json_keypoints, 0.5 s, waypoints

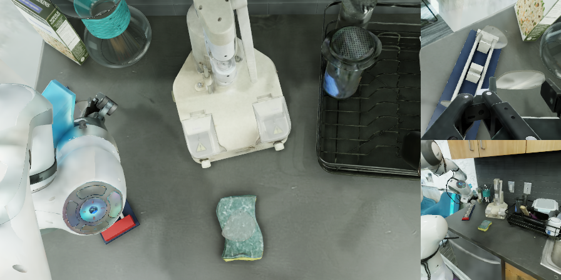R 625 309 104, 61 37 -70, 70 -67 26, 57. Camera 323 -10 888, 31 11 -95, 3 -99 -10
{"arm": {"points": [551.5, 264.6, 187.3, 598.2, 334.7, 93.6, 652.0, 283.5, 113.7]}}

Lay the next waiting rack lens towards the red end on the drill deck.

{"arm": {"points": [548.3, 196.0, 216.8, 601.3, 238.6, 116.2, 631.2, 235.9, 137.5]}}
